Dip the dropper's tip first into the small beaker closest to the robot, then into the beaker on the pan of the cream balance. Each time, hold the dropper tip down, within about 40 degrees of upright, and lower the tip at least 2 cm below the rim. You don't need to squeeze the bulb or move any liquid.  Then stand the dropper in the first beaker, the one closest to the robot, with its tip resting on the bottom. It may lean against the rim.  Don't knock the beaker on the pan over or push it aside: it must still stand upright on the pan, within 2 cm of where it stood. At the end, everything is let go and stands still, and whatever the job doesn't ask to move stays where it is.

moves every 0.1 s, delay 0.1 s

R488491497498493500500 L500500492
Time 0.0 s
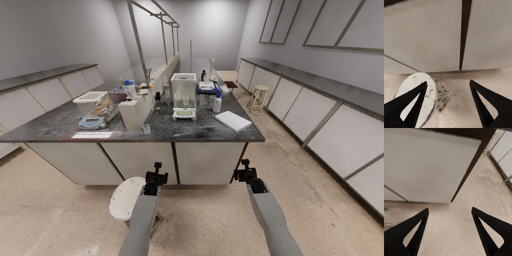C539 R587683364505558581599487503089e584656211 L442689359488562577598517501089e454656208 E500538

R477483493496487500500 L499505481498500499500
R481481494497488499500 L498506480
R484480494497489498491 L498509477497500500500
R478479493496487499491 L499507476497500500500
R480481495497488499495 L499506478
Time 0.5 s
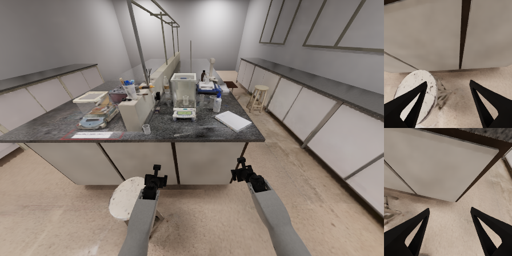C539 R576676361489563577596488523082e592655212 L442688354489563577599516501089e454656203 E500538

R482479496498488499500 L498507478497500499500
R478478494497486499500 L499507477497500499500
R481481494497488499500 L499506479
R483479496497489499491 L499507478497500499500
R477478494496487499491 L499507476497500499500
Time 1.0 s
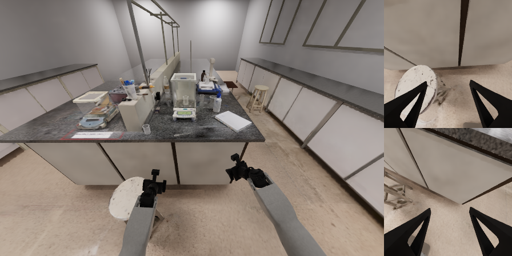C539 R564667358473567569588489546078e605651217 L442689345489565576599515501089e454655195 E500538

R479480495497488499495 L499505479
R483477498498488499495 L500507478497500499500
R479478495497486499495 L499506477497500499500
R483480495497487498500e570454542 L499505479
R482474496497486497495e565449548 L500507478497500499500
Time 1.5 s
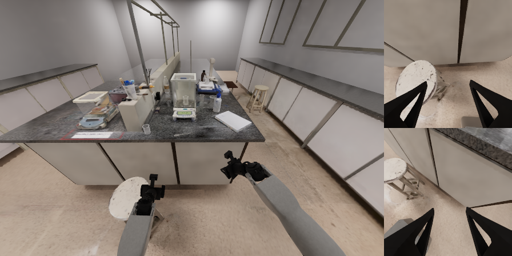C539 R551660354458570558577493564066e620644228 L442689337490566574599514501089e454654188 E500538

R477470495496483497495e557446553 L500507476497500499500
R479471495496484497500e544452548 L499506479
R477468496496483498495e535453550 L500507478497500499500
R473467494496481498495e527454551 L500506476497500499500
R475469495496483498500e520459546 L500505479
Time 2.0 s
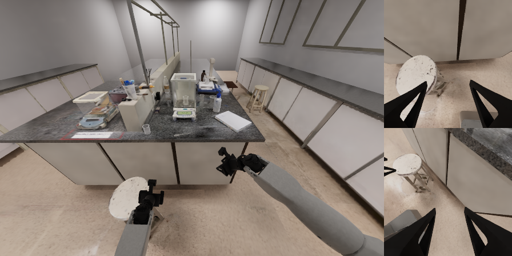C539 R541652351449574544562496578058e636628244 L442690328491568573599512501089e454652180 E500538

R472467494496482498495e514460547 L500507478497500499500
R469465494495480499495e509460550 L500506477497500498500
R472468496496482499500e505463545 L499504479
R470466496496481499495e501462547 L500506486
R467465495496480499495e497461549 L501505492
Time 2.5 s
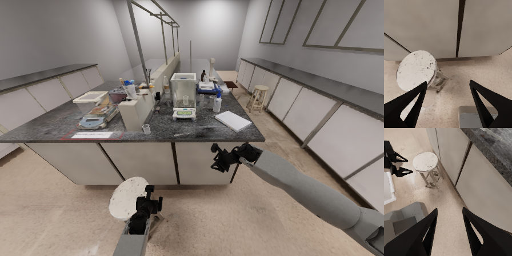C539 R529642347442577527542500591051e640616260 L442690320492570571599511501089e454650173 E500538

R470467496496482499500e495464545 L500504495
R467465495496481499495e491462547 L500503497
R466465495496481499495e488463546 L500503497
R466467495496482500500e486465544 L500503497
R474474498498487500500e490471533 L500503497
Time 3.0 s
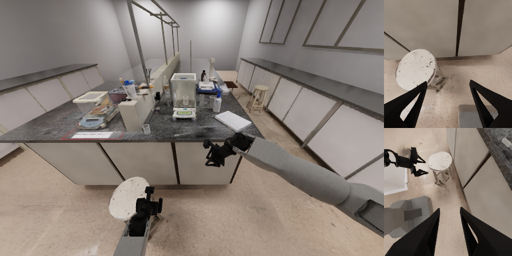C539 R519634344439579508521506598042e638604274 L442691319492570571599510501089e454650172 E500538

R479477499499489500494e491474528 L500502498
R484480500499492500494
R487485501499494500500
R489491499499495500500
R491495497499496500500e497485511
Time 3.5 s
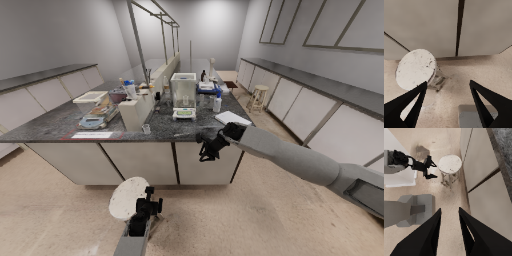C539 R511625343438579496505509599036e634594285 L442691319492570571599510500089e454650172 E500538

R492495498499497500500e499483510
R494491501500497500500
R494488504501498500500
R493493499499497500500 Le494499500
R494497498e498488507 Le494499500
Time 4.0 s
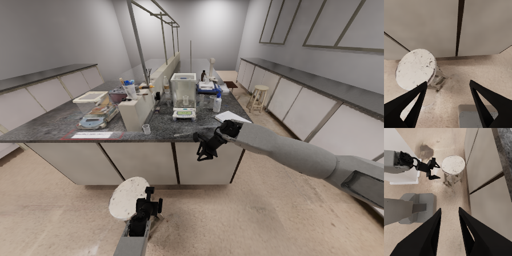C539 R508622342439579491499510599036e633589289 L442691319493570571600510501089e454650172 E500538

R497501499e501490505
R499497501
R500495502
hold
hold
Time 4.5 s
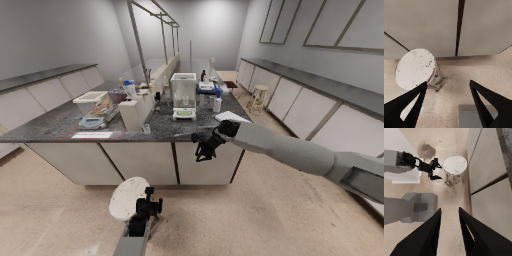C539 R506623341439579489497511599036e632586291 L442691319493570571600510501089e454650172 E500538

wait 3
B505500502
B510499505
B515499506
B518498507
B519498507
B519497507
B519497507
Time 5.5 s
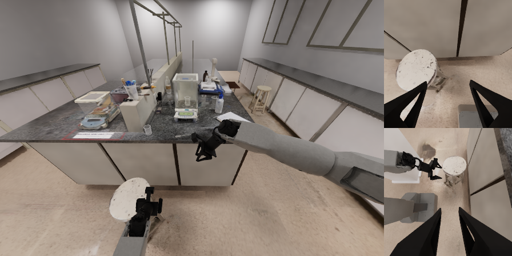C539 R503619343439579490499511599036e628582291 L438687321493570571600510499089e447646174 E500538

B519497507
B519497507
B519497507
B519497507
B519497507
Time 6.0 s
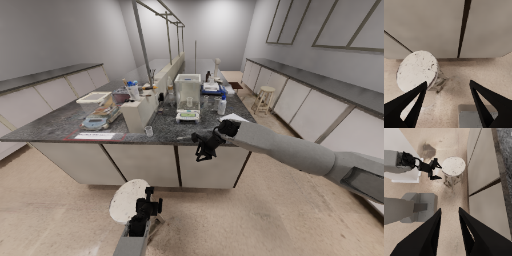C538 R508622343439579490499511599036e633585291 L443690321493570571600510500089e453649174 E500538

B519497508
B519497508
B519497507
B519497507
B519497507
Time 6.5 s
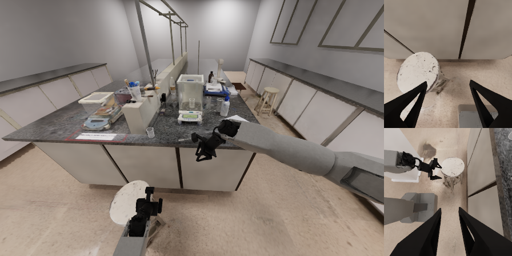C538 R506624343439579490499511599036e630587291 L441692321494570571600510499089e450651174 E500538

B519497507
B519496507
B519496507
B520496507
B520497508
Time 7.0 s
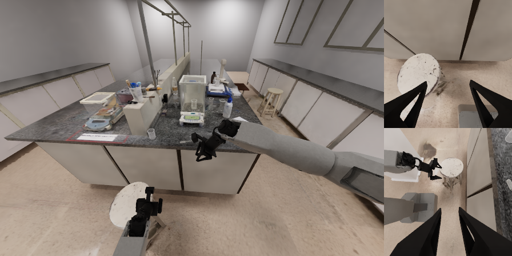C538 R509618345439579491500511599036e633582292 L444687324494570571600510499089e452645177 E500538

B520497508
B519497507
B519497507
B519497507
B519497507
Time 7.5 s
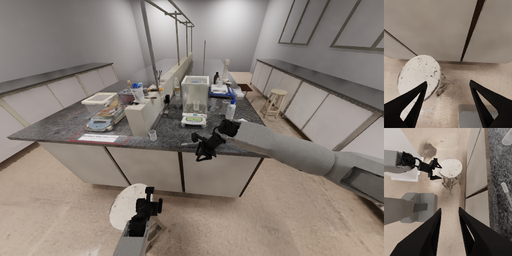C538 R506621344439579490499511599036e630585292 L441689322493570571600510499089e450648175 E500538

B519497507
B519497507
B519497507
B519497508
B519497508
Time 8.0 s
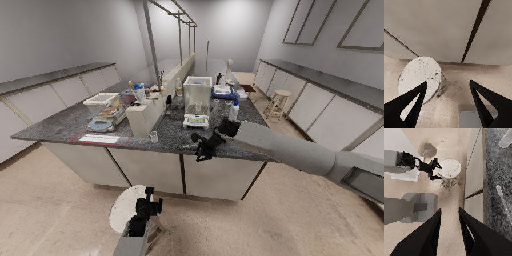C538 R506621341439579490499511599036e630585289 L441690320494570571600510499089e450648173 E500538

B519497507
B519497507
B519497507
B519497507
B519497507
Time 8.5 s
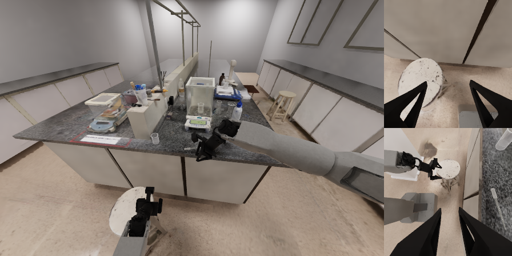C538 R503619342439579490499511599036e628583290 L438688320493570571600510499089e448646173 E500538

B519497507
B519497507
B519498508
B519498507
B519498507
